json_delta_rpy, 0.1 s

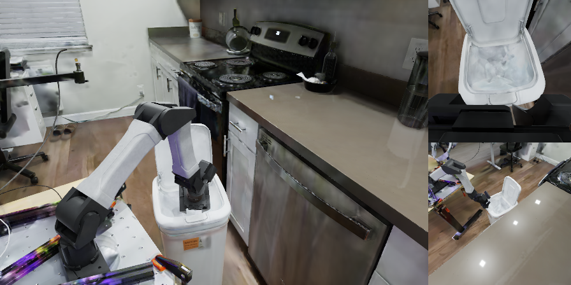R 401 175 -283, 30 56 -78, 86 -51 -3, 57. Camera -28 -487 433, 55 69 -47, 79 -62 0

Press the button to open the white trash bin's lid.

{"arm": {"position": {"x": -3.3, "y": -8.1, "z": 12.4}, "rotation": {"roll": 0.0, "pitch": 0.0, "yaw": -0.3}, "grip": 1.00}}
